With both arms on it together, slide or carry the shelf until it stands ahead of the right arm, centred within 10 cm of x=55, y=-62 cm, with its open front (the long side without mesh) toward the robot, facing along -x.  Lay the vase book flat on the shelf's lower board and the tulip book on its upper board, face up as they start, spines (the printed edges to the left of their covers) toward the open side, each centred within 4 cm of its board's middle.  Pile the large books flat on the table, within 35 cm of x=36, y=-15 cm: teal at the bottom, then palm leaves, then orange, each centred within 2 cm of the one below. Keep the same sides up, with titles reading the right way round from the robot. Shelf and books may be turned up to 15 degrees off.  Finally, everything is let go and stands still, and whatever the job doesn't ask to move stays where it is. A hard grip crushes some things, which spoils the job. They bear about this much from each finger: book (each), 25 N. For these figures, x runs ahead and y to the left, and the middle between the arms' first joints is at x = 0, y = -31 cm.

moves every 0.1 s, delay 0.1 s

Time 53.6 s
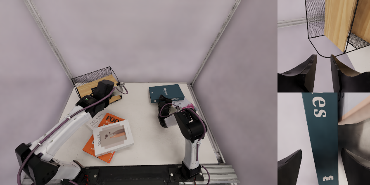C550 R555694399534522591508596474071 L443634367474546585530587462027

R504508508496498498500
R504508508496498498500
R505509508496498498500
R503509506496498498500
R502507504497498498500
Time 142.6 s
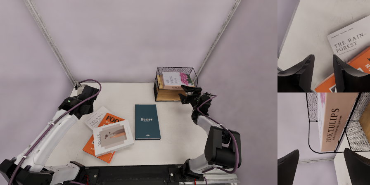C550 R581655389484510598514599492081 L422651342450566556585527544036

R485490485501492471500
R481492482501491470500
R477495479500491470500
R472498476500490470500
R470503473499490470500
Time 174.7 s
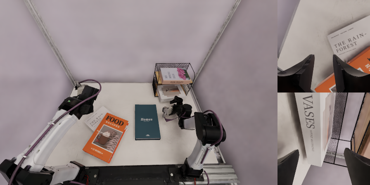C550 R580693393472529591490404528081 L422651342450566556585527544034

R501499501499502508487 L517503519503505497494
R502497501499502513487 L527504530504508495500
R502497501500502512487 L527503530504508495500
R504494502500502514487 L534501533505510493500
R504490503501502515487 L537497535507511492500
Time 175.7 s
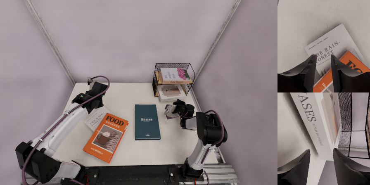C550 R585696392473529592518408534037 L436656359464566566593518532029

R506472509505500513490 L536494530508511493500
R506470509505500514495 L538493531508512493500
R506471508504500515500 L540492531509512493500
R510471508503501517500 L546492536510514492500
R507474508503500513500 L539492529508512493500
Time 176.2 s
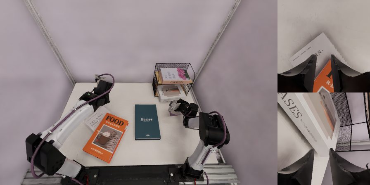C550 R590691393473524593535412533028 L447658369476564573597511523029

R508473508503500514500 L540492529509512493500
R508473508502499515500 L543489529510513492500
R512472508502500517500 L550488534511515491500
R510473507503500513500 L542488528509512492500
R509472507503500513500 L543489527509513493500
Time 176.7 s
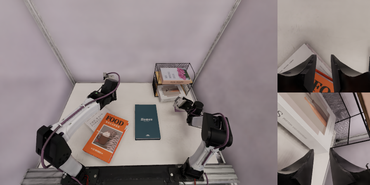C550 R596686395474520595551420531028 L459660378488561579599505511029

R508473507502499514500 L544487527510514493500
R513470509502500517500 L551487530512515492500
R511471508503500513500 L543487525510513493500
R511471507502500513500 L545487524511513493500
R509472507502500514500 L547485524512514492500
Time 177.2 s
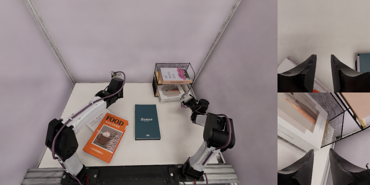C550 R602682397475517595564429529028 L470662386499557582600501500029

R513469508502500516500 L554483527514516491500
R509471507503500513500 L545484522512514493500
R511472507502500513500 L547484520512514493500
R509474507501500514500 L549482520513515493500
R512471509501500516500 L556481523515516492500
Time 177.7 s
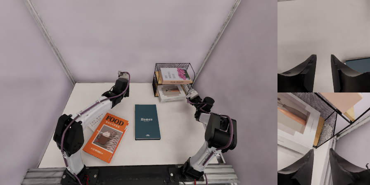C550 R607677399476514596576441528028 L483663393512549586599497488029

R509474508502500512500 L547482518512514493500
R509478507501500513500 L547484516513515493500
R508481508501500515500 L549481515514515492500
R510479510500500517500 L556479518516517491500
R513479511501501518500 L563480517517519491500
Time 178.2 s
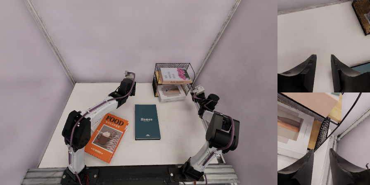C550 R612669401477509597586454524028 L496664399526540588596494474029

R513484511499502519500 L565482514518520492500
R511491511498501520500 L562481511518519492500
R508496513497501521500 L561479509519519492500
R507496513498501521500 L560477507519518491500
R506497513498501520500 L556476506519518491500
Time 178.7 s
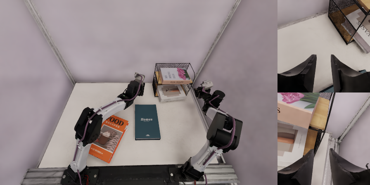C550 R617663404480505598594474521028 L515667404543528586590495457029

R504498510498501515500 L544475503516514492500
R503498509499501512500 L538476502515513493500
R503498509499501510500 L534476501514511494500
R503498509499501509500 L533475502514511493500
R503499510500501508500 L531479500512510494500
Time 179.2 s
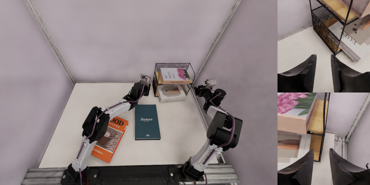C550 R617663406480505598597489520028 L526667406553517583585497447029

R503499508500501507500 L528482498511509495500
R503500508500501506500 L525482498510509495500
R503498507500501504500 L520480498509507496500
R503497508501501503500 L519480499508507496500
R503497508501502503500 L519480500508506496500
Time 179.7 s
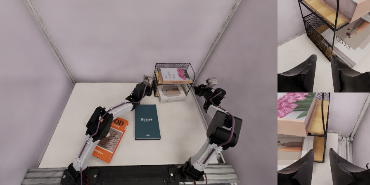C550 R617663407480505598598496520028 L531668407557513581582498443029

R503498508501502503500 L520481500508506496500
R504498508501502503500 L520484499507506496500
R504498508 L517486498507506497500
R504497507 L514485497506506497500
R503497507 L512483497506505497500
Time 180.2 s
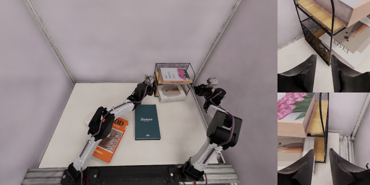C550 R617663407482505598598500519028 L534667408559511580581499441029

R503497507 L511482497506505496500
R503497506 L511482497506505496500
R502498504 L511482497506505496500
R501498502 L510484497505504497500
R500497501 L507489498504503498500
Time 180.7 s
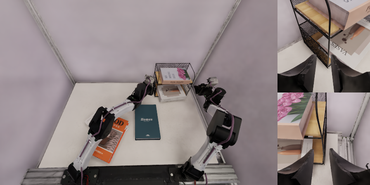C550 R619663409483504598599500517028 L535664408561507579579499439029

R500497500 L504496498
R499498500 L501501499
L499504500
L499505501
L498505501
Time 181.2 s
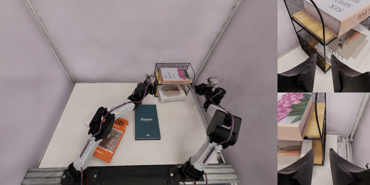C550 R619662409483503598599499517028 L537662407563504578578500437029

L499505501
L498503501
L498502500
L498502500
L498502500
L498502500
R499501503 L501502502
R499501506 L503501504
R499501514 L508500508
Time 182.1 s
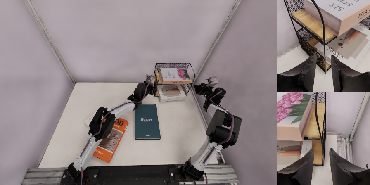C550 R619662409483503598599499517028 L537663408563504578578500437029

R498502522 L514498512
R497503526 L516497513
R497506523 L514499512
R499507515497500501500 L510502507
R500507512497501501500 L509503505
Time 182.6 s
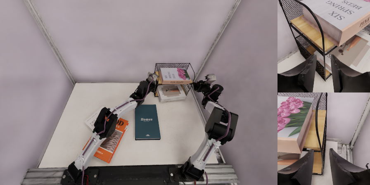C550 R617661417482501598598498518028 L542661413563503578578500437029

R501506510497501501500 L508503505
R500506510497501501500 L507501505
R498507510497500501500 L507501505
R498507510497500501500 L506502505
R498507510497500501500 L506501505
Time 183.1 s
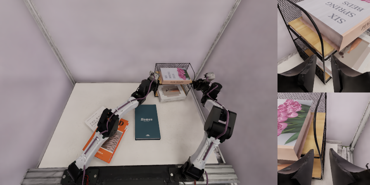C550 R617661421482501598598498518028 L544661415563504578578500437029

R499507509497501501500 L506502504
R499507507497501501500 L505503503
R499507505497501501500 L503503502
R500507503 L502503500
R500507502 L501502499
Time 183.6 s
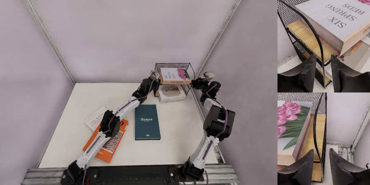C550 R617661423482502598598498518028 L545662417563504578578500437029

R500506502
R500506502 L501498499
R500506502 L501498499
R499505501
R499503500
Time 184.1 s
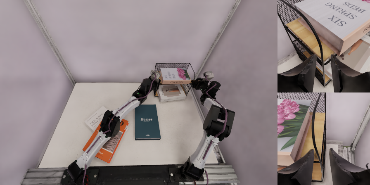C550 R617663423483504598599499517028 L546662417563505577578500437029

hold
hold
hold
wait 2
R500498500501500499472 L500499501500500500472
R500498500501500499472 L500499501500500500472
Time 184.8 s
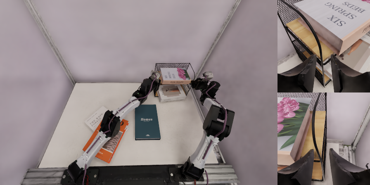C550 R617663423483504598599500517019 L546662417563505578578500437019

R500498500501500499481 L500499500500500500482
R503499499500500501495
R502499499500500501495
R502499499500500502495
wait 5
R499498499 L498501500
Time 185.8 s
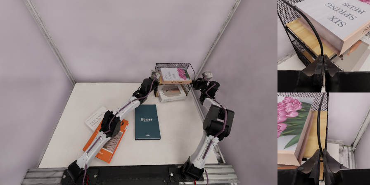C550 R616663423482504598598498518005 L546662417563505578578498437004

R499499496 L498501497
R499499494 L498501495
R499499490 L498501492
R499499485 L498501489
R499499479 L498501486
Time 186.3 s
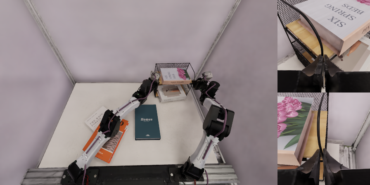C550 R616663423481504598598498519005 L546662415563502578578499437004

R499500474 L498501483498500503497
R499500471 L498501481498500502497
R500500470 L498501480498500502497
R500500470 L498501480
R501500471 L499501482
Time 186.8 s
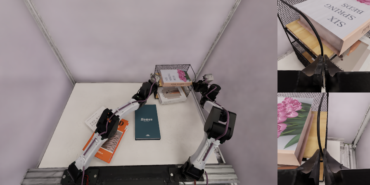C550 R615663416482503598598498519005 L545662409563502577578499437004

R501500475 L499501487
R501500478 L499501489
R500500480 L498501491
R499500480 L498501490498499502497
R500500482 L498501492498499502497
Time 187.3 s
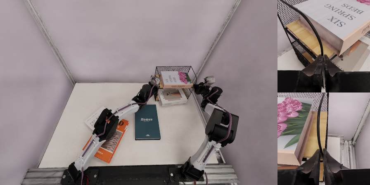C550 R615663412482503598598498518005 L545662405564502577577499436004

R500500482 L498501492498499502497
R500500481 L498501492498498502497
R500500483 L498501493498499502497
R500500484 L498501495498499502497
R500500486 L498501496498499502497
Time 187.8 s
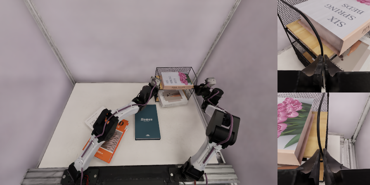C550 R615663409482503598598498518005 L546662403564502577577499436004

R499500486 L498501497498499502497
R499500487 L498501497498499502497
R499500488 L498501498498499503497
R499500488 L498501498498499503497
R499500489 L498501498498499502497
